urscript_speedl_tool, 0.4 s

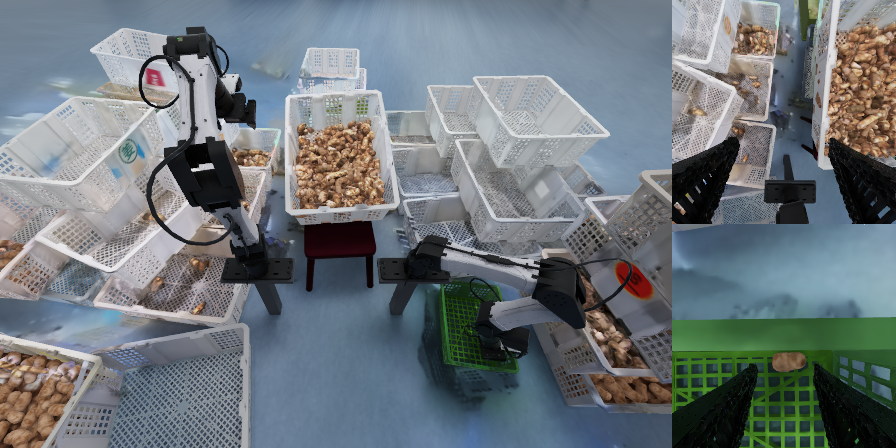R 541 997 252, 44 90 -7, -17 1 -98, 59. L -269 419 680, 2 88 47, 100 -2 1, 94. Camera 1039, 1 78 62, 100 -1 0

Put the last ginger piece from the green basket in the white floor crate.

speedl(in_tool([0.001, 0.003, 0.030, -0.01, 0.01, -0.01]), a=5) # right
rq_move(93) # right
speedl(in_tool([0.000, 0.000, 0.000, 0.00, 0.00, 0.00]), a=5) # left
rq_move(0) # left
